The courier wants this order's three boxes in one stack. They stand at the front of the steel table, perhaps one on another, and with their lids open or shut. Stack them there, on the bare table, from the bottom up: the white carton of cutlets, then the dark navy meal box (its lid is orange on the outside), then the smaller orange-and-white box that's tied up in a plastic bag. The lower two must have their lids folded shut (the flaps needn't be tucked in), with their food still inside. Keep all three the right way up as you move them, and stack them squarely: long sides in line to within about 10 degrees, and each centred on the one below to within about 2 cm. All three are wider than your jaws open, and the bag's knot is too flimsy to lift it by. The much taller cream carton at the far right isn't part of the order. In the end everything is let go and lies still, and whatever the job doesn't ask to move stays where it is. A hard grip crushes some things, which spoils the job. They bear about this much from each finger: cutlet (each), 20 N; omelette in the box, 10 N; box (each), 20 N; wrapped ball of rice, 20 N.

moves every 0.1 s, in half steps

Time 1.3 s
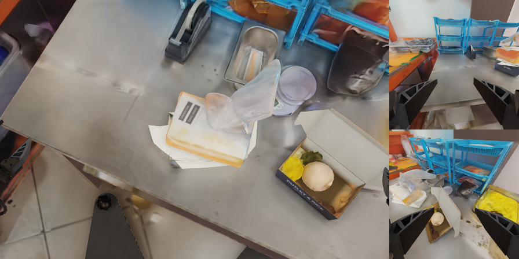C571 R598698299479558579597501525089e588687179 L398732329551528581585497448090e420724220

R488506501502498498500 L512500497500502502500
R476510501506494497500 L525500495
R452522501511490495500 L549500491500508504500e496492459
R436530501513488495500e473506471 L568502487499510506500e492488447
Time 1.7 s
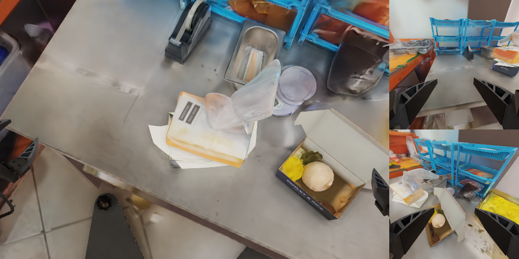C571 R591700300477553582595496530090e585689176 L404731328553529580584500445090e421723216

R407540502517482494491e466508464 L593506478499516512495
R391548502519480492491 L609504476501518512495
R379552501519480494491 L621500477501520512494
R373554500519482494495 L625500475503522512500e505484454
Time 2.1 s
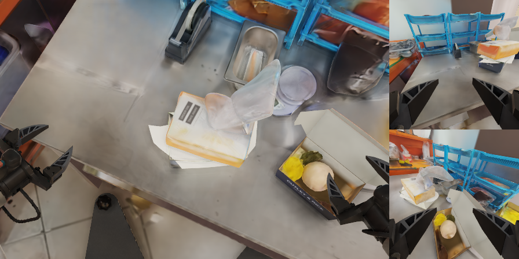C571 R571709301470543585590484540079e578691170 L426731324560533573576507435084e424721208

R373554500515486496493 L627498476502524514495e493482457
R371554500512488499495 L628504470500528516500
R371552502508490499494 L628500474504528517494
R371554500506492501500 L627498476506528517500
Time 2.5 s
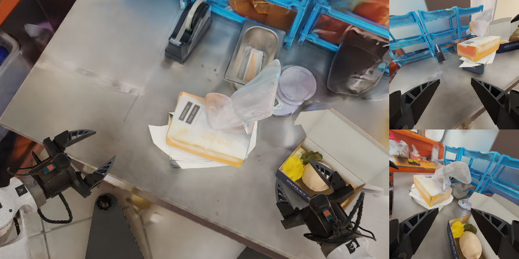C571 R547720302466537586587477544071e573694168 L452732319568539562561517423077e424719203

R371546502506492501500 L625496475506528515495
R377546503502494502500 L619496477505526513500
R395536503 L599496481505522511500
R413532501502496502500 L582494485505520509500
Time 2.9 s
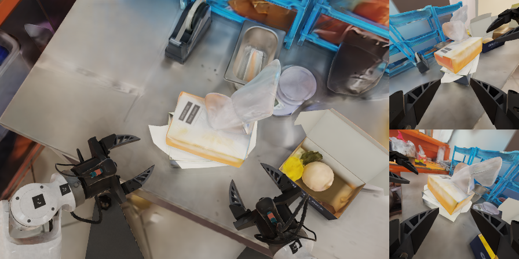C571 R525728303463535586585475546070e572699172 L473732315574544551545524414074e424720204

R439524501502498502495 L557496490503514508500
R458518499500498502495 L541496494503510506500
R480508500 L520496498504506502500
R494504501 L506498501
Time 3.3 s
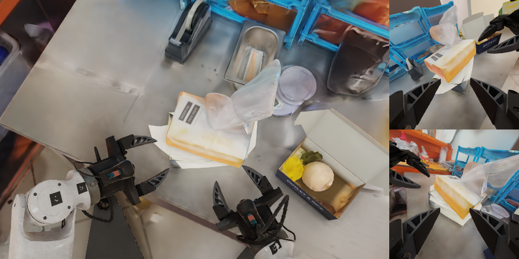C571 R518731303462534586585476547065e570702174 L480731314575546548539527412074e423721206

hold
hold
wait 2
R503504512 L509502513
R507506525 L518504524
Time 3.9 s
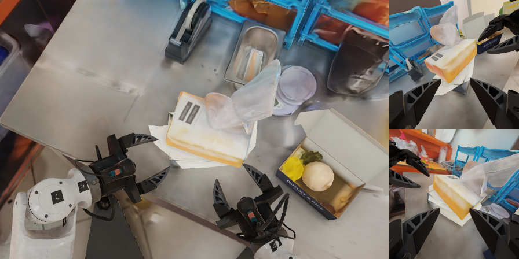C571 R518732305462534586585476547065e570704176 L481732315575545548539528412074e423721208

R509508545 L529506543
R508508559 L536506560
R501504563 L535500562
R496500558 L532496558
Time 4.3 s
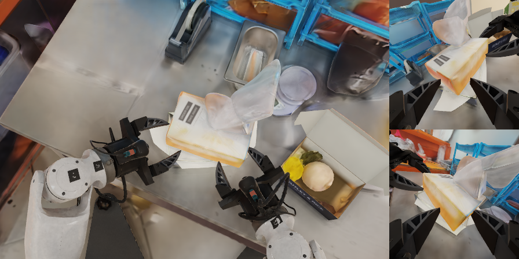C571 R519733316462535586585476547065e569711185 L487733326575546547539527412074e426724219

R494498540 L522496539
R495498524 L514496522
R487500513 L513500505
R479500510 L520500498
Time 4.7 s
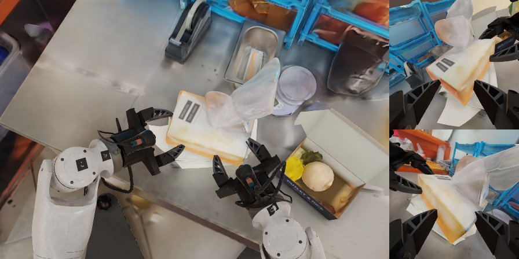C571 R518733320463535586585475547065e568714190 L490733330575545548539528412074e427725223

R481500506 L517500496
R488500503 L513498493
R488492499 L511490491
R490484497 L511482491
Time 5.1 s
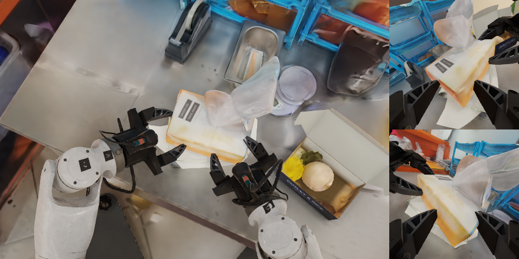C571 R517733321463535586585475546065e567715192 L491733330574546549540528413074e428725224

R484464498 L503464494
R478446502 L496450496
R473446505 L492452499502500498500
R474458503 L492464499
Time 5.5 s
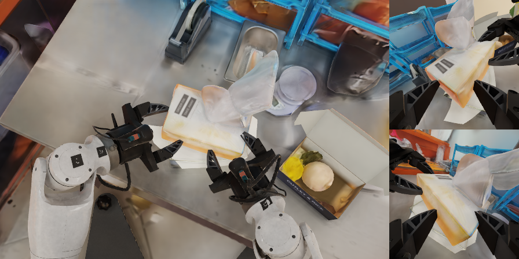C571 R514727322464536586585475546065e567716194 L488725330574546549541528413074e427725226

R480474502 L498482496
R488484501 L505490494
R490490499 L509496493
R492490499 L509496493
R492490499 L509496493
R492490499 L509496493
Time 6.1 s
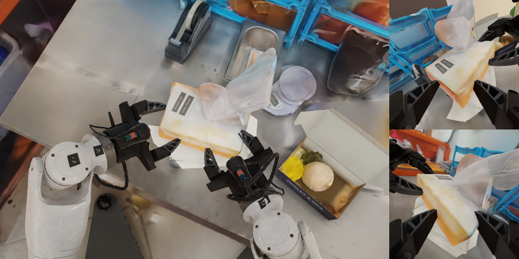C571 R513725322463536586585475546065e566717195 L488724331574546550541528413074e426725226

R492490499 L509496495
R492492499 L507498495
R492494499 L507498495
R494494497 L507500495
R494494497 L507500495
R494494497 L507500495
R494494497 L507500495
R494494497 L507500495
R494494497 L507500495
R494494497 L507500495
R494496497 L507500495
R494496497 L507500495
R480496502502496502500 L494500497
R467496506 L480500500498500500500
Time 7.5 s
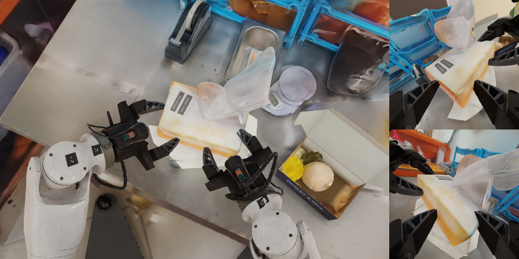C571 R512724322463535586585475547065e565718196 L486724331574546550541528413074e426725227

R438498515500492502500 L451502507498498500500
R417500521500490502500 L428504512500496498500
R394502527500490502500 L408506518500494500500
R382504529500488502500 L395508519498492500500e448490500
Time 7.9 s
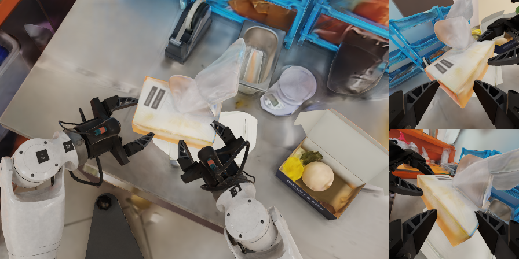C571 R496725328459535584582475551066e559722207 L470724335572545553545528415074e421724227

R376500533500488502500 L389504522498492500500e439486501
R376502531500488502500 L389508522498492500500
R376502531500486502500 L389506522500492500500
R378502531500486502500 L391506522500490500500
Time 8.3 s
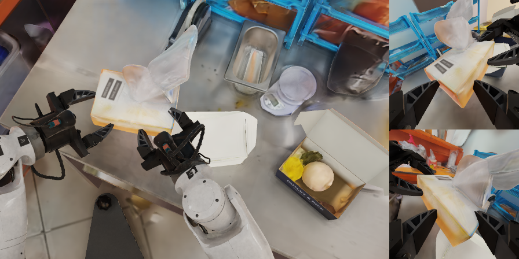C571 R473726335453535581578475557066e546726221 L447725340568545558551528419074e411722228

R378500533500488502500 L391504524500490500500e443478506
R376500531500488502500 L391504524500492500500e435474509
R374502531500488502500 L387506522498492502500
R376502531500488502500 L389506522498492502500
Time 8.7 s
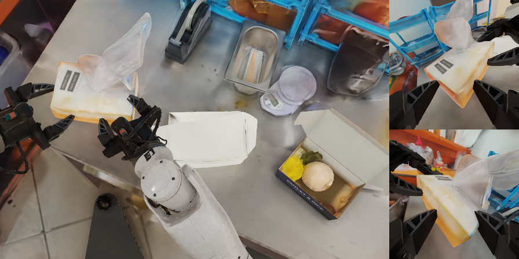C571 R450727342447535577574475562066e533725233 L424726345563546563557527423074e401718230

R382504529500488502500 L397508523500492500500
R388508528500488502500 L403512522500492500500e452470513
R413526519500490500500 L426530516e457474503
R432544511500492500500 L447550510498498500500
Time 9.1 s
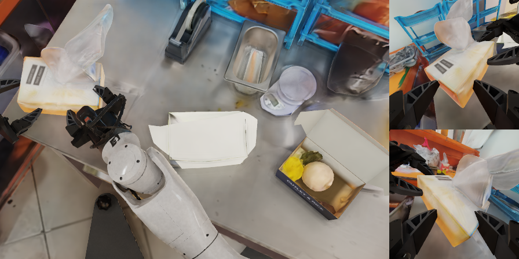C571 R432731348442535574570475567066e522721242 L405730349560545566561528426074e394714232

R461568504 L477572504498498500495
R480574498 L496578502
R490572495 L506576499
R491564493 L508568497e504502500
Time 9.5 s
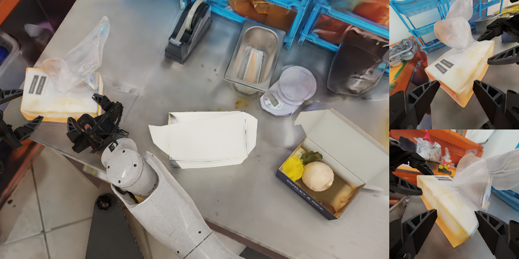C571 R430745349442535574570475567066e520720242 L402744350559545567562528427072e395714233

R490544495 L508548499e500500500
R491532493e503498506 L506536497
R490516495e507498509 L506518497
R492510495 L508512497
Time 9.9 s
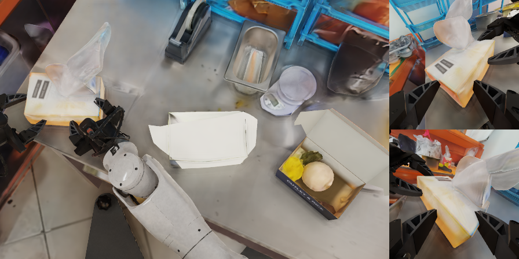C571 R429750349442534574570475567066e520720243 L402749350559545567562528427072e395714233

R499508494 L504510496
R505508492 L500508498
R521506490 L490504497
R536504488 L482498496
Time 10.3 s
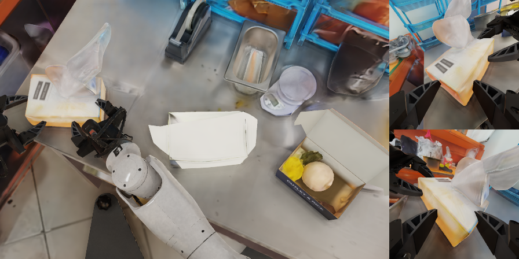C571 R431749347440534573569476568065e522720242 L402750349560545566561527425070e394714234

R529506493 L482498498
R516510500 L488500501
R508510501 L492502501
R508508501 L492502501
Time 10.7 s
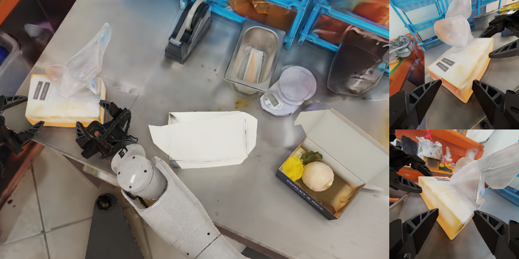C571 R433749347440534573569475568065e524721241 L401750349560545566561527425070e394714234

R508508501 L494500501
R508508501 L494500501
R506508501 L494500501
R504506500 L496500502
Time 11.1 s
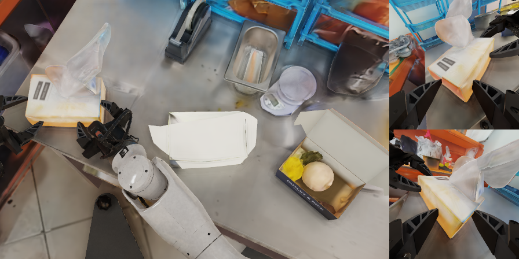C571 R434750347441534573569476568065e524721241 L400750349560545566561528426070e394714234

R502504500
hold
hold
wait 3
R501500492 L499500490
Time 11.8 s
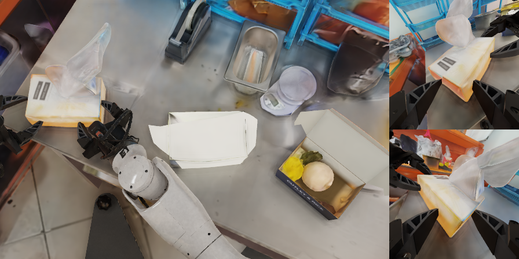C571 R434751347441535573569476568065e525722240 L400750349560546566561528426070e394713233

R503498486 L496498481
R505492474 L500496464
R506490464 L501492452498502498500
R521484456 L515478439494506499500
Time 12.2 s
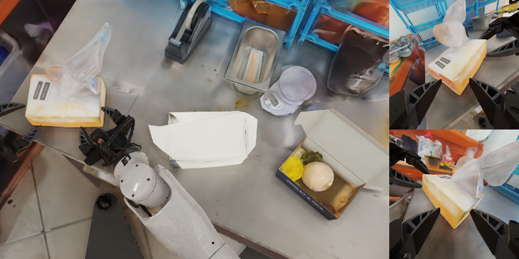C571 R436750342441535573570476568065e528723236 L399748342560546565561527425070e393713227

R533478453 L525462436492510499500
R553466457500500502500 L545438440492516501500
R565458459 L556424444490518503500e460462459
R586450471498500502500 L569404453487522505500e443448474
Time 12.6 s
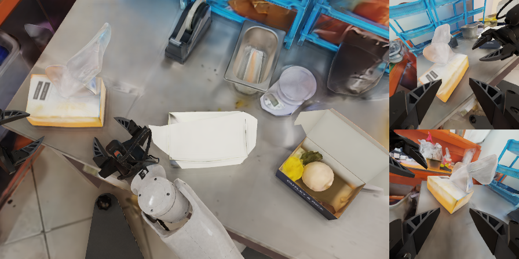C571 R448744333441536572570477568065e538726228 L409734331566550556553521418070e389709220

R597446478 L575404454483526506500
R606440485500502500500 L581396458485528506500
R608440486498502500500 L581392460487526507500e439436524
R608440486 L583390463489526509500e434422531
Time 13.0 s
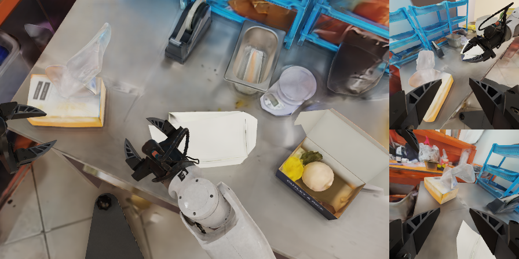C571 R469733329441538572570479568065e553724222 L425713323573557537538512408070e378698223

R610440486500502502500 L579398458489526513500
R608442484498502502500 L581398458489526511495
R608442484 L583394463491524509495e451404565
R607452477500504500500 L588416465493520509500e460400558
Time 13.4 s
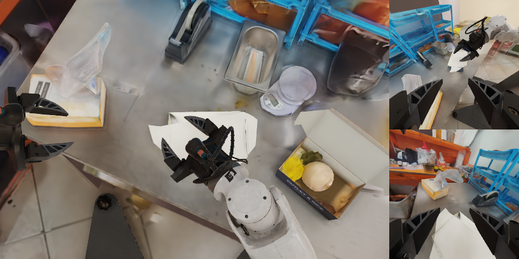C571 R490723326442538572571482568065e566720214 L442692315574564521522506403066e368682234

R608464471500508498500e547474439 L590442466493518509500
R603478459500510500500e537470418 L600478465494512501500
R602486451502514500500 L606500469496506498500
R599504440502516500500 L616532468497502494500
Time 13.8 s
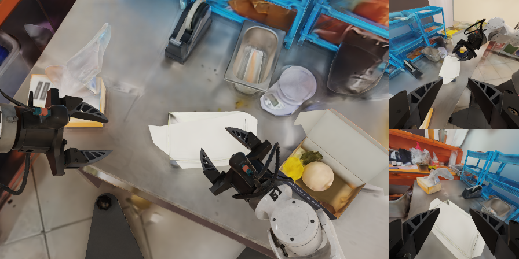C571 R511719317448537576577482562065e574712197 L462689310575564515518502402066e365671243

R596514434502518500500 L618550471499496492500e495446528
R594522428502520500500 L622560467497496488494e508492541
R595522426502520500500 L616568466497496492494
R597524426502522500500 L632558470501502488495
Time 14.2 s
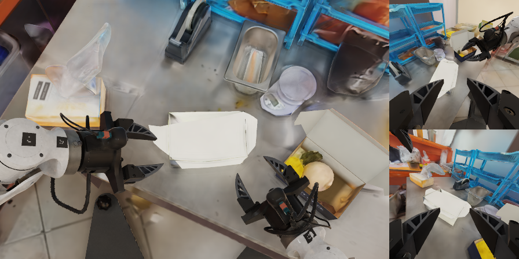C571 R531723303458535584585481550065e571699172 L485703306577561518523500403060e369676251

R596524428502522500500 L642550467502510486500
R597526426502522500500 L629560478503518494500e581586573
R599528426502522500500 L623570483506526499500e582556579
R596534428500524500500 L613578494511538507500
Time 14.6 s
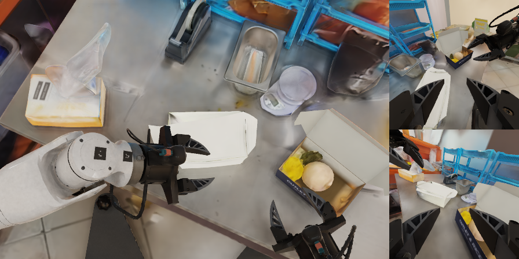C571 R550727289471532590591480536065e559686155 L509717303580559510509504400059e385693265

R592538434500526500500 L611584494513546511500
R578546444500528498500 L606582503517550512495
R568552451498528498500 L604584503517552512495
R546550465498524498500 L588574506515542512500
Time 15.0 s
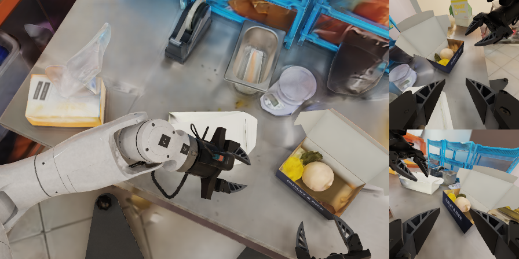C571 R565736278489533594596478519065e549681150 L529735303575566490475514404055e405695282

R535548476498522498500 L576560502513536509500
R517538490498518500500 L554542500510526505500
R508530497498514500500 L538528498508518505500
R500516502500506500500 L519514496504510502500
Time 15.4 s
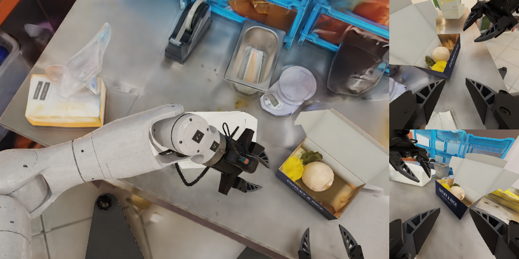C571 R569744276501535594597477508065e544683150 L538743304570570483459519411055e417693288

R498506502 L509504495e512508497
R498498504 L502502496e503508494
R498498504 L503500494
R498498504 L503500494
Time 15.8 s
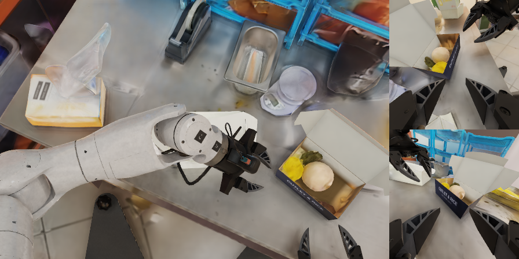C571 R569744276501535594597477507065e544683150 L539743304569570482458519411055e419694288

R498498502 L503500494
L502500496
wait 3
R507502511 L510506505
R514506522 L521510514498498500500
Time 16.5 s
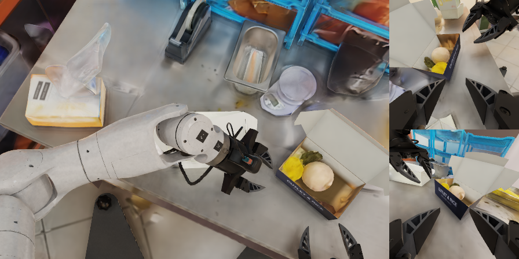C571 R570744277501534594597477507065e545685151 L540744305569570482458518411055e421694289

R528512539 L537512528
R539514550 L550514540
R539512550 L550512542
R535510544 L544510539
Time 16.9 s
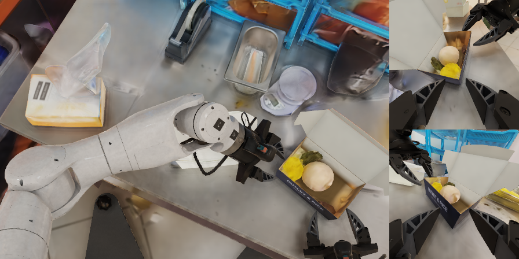C571 R576747286501534594597478507065e551693156 L549747312570569481459518411055e430694290

R523508529 L529504527
R514502516 L516500516
R501502512 L514498502
R493500513 L515498494
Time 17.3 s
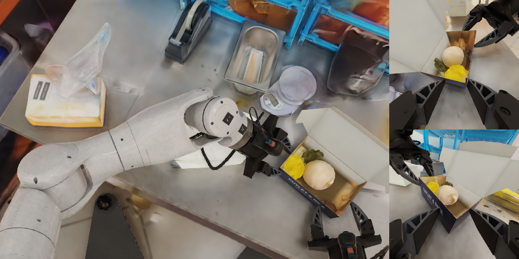C571 R578748290501534594597477507065e553696159 L552748314570569482459518411055e436693291

R491500509 L511498493
R493498505 L507498495
R494490503 L505490494
R494482503 L505482492
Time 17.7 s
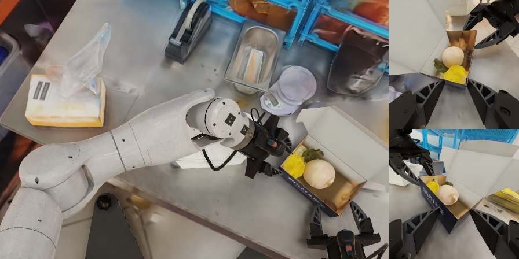C571 R578748290502535594597477507065e553696159 L553748314569570483460518410055e436693291

R494460501 L505460492e496500500
R494442503 L505440492e494494503
R494444503 L507444495
R494454503 L505456494
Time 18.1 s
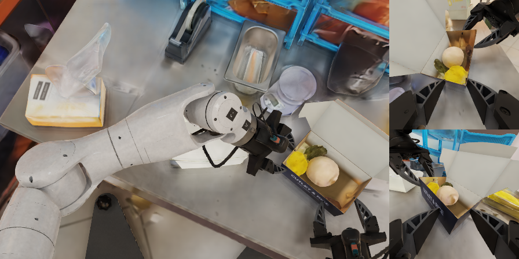C571 R578740290502535594597477507065e553694158 L553740314569570483460518410055e435692292

R494474503 L505472492
R494486503 L507484493
R494492503 L505490492
R494492503 L505490492
R494492503 L505490492
R494494503 L507490493
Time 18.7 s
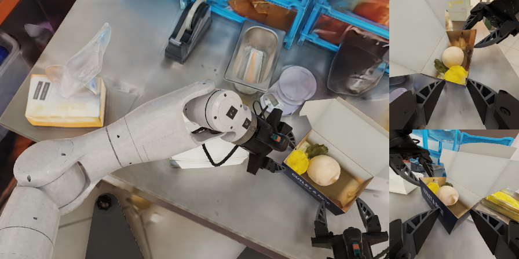C571 R578738290502535594597477507065e553693157 L553738314569570483460518410055e435691292

R494494501 L505492492
R496496502 L505494492
R496496502 L505494492
R496496504 L505494492
R496496504 L505494492
R496496504 L505494492
R496496504 L505494492
R496496504 L505494492
R496496504 L505494492
R496496504 L505494492
R496496504 L505494492
R489484507500494500500 L496484496500498498500
R483474512500492500500 L490474497500496498500
R467450523502486500500 L472452503500492498500
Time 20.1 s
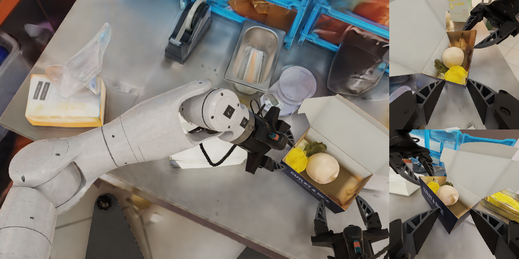C571 R576735292499536593597478510065e555693158 L550734314570570485462518409055e431691292

R457436529502482500500 L457438505500486498500
R442432538504476498500 L439434509500482498500
R433438543504472498500 L427444508500478498500
R421458546502468500500 L413466505500474498500
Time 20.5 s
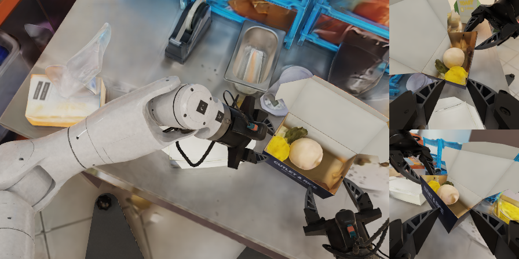C571 R566725298484536592594477525065e562694162 L537723318571570497477519404055e418690290

R415472545502468500500 L405482502500472498500
R407486544502466502500 L401496499500472498500
R407492544502464502500 L401500499500472498500
R405496544502464500500 L404502498498472500500
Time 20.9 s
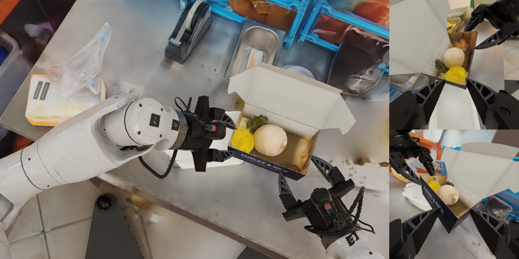C571 R549722308464535587586477545066e573698173 L517721320571570513499520402055e400694280

R405496542502466500500 L404502496498472500500
R405498542500466502500 L408502496498472500500e434514426
R405500542500466502500 L410504496498472500500e440510425
R411506541500468500500 L420514499498474498500
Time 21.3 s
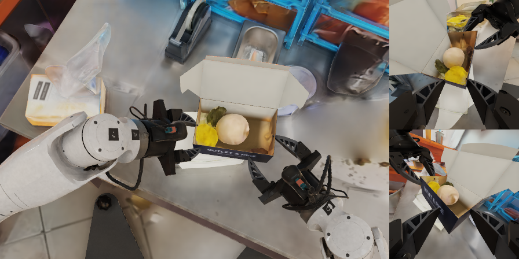C571 R532722317446534577575477562066e582703189 L498721322566570528520519404055e388695267

R416516537500472500500 L426522500498478498500
R435526525500480502500 L446532498498484500500
R450532517500486502500 L464536496498490500500
R471532507498492502500 L485532494e480486482
